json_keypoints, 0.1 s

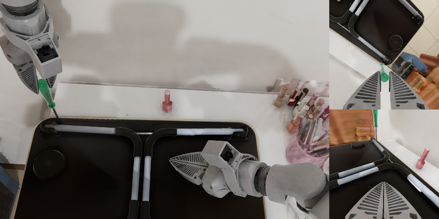R 374 21 25, 35 72 -61, 90 -44 0, 0. L 471 325 195, 0 15 -99, -62 77 12, 23. Camera 38 26 856, 50 3 -86, 6 -100 0
{"right": {"points": [332.7, -64.9, 98.0, 365.4, 25.4, 25.3, 383.4, 16.7, 25.4]}, "left": {"points": [471.5, 307.1, 313.3, 457.5, 341.8, 197.2, 484.4, 308.6, 192.1]}}

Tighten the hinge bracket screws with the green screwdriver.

{"right": {"points": [332.1, -65.5, 95.9, 364.5, 24.4, 22.7, 382.5, 15.7, 22.6]}, "left": {"points": [468.9, 309.1, 313.5, 465.7, 334.6, 195.8, 475.9, 317.6, 193.5]}}
